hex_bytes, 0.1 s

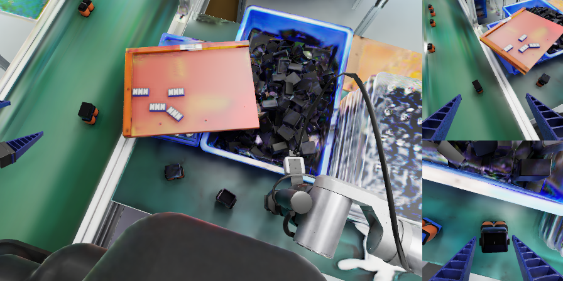R 190 759 92, 0 96 26, 100 0 0, 60. L -381 530 225, 51 60 62, 77 0 -64, 103. Camera 835, 0 95 32, 100 0 0

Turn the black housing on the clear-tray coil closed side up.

8037FF7FA800800800B77800800800800800800000
